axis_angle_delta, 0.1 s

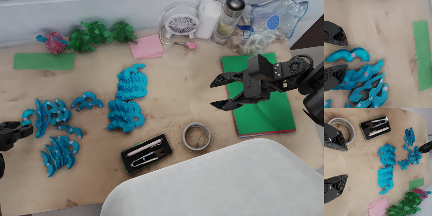R 382 -134 149, 6 70 -71, 100 -9 0, 49. L 356 494 14, 46 -10 -88, -22 -98 0, 38. Camera 151 34 920, 25 -2 -97, -6 -100 0

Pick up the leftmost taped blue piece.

right position: 0.0 0.0 0.0; rotation: 0.54 -0.61 -0.58 0.1; gripper: 5.0
left position: 0.1 0.0 -0.5; rotation: -0.71 0.29 -0.65 0.1; gripper: 3.8
